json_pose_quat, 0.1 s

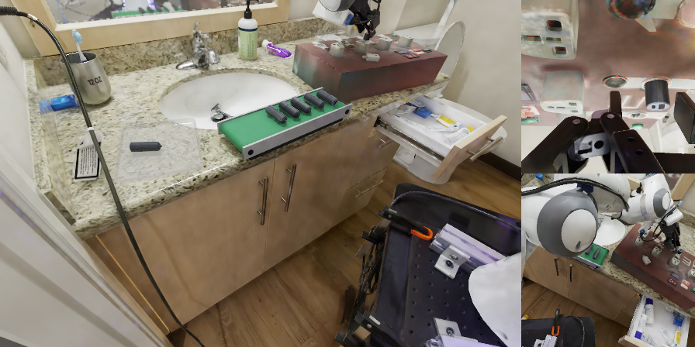R 656 412 125, 56 -39 -73, 58 82 0, 45. Camera -309 314 354, 65 30 -70, 45 -89 4
{"arm": {"position": [0.656, 0.412, 0.125], "rotation": [0.353, 0.282, 0.885, -0.110], "gripper": 0.045}}

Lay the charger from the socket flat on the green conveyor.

{"arm": {"position": [0.671, 0.416, 0.121], "rotation": [0.374, 0.264, 0.882, -0.113], "gripper": 0.044}}
